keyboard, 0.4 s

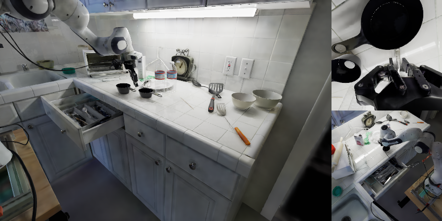R -197 352 1047, 18 98 8, -40 0 92, 25. Camera 605, 1 46 89, 100 -1 0

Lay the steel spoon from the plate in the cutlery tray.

> r1
